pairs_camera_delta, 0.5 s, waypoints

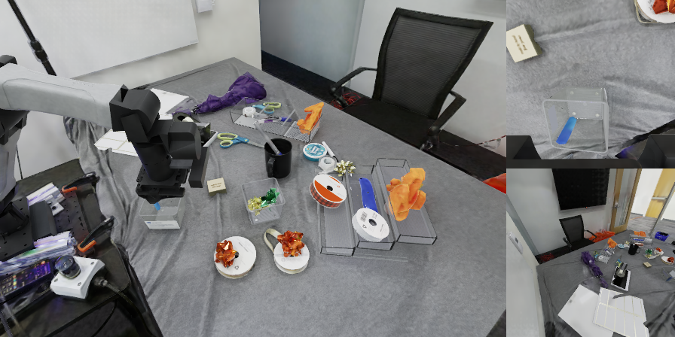R -238 60 679, 2 62 78, -5 78 -62, 38. Camera 623, -6 -74 -67

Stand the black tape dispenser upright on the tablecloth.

position x=+3 y=-107 z=+132 rotation rx=+5.1 ry=+12.2 rz=+7.6 grip=+7
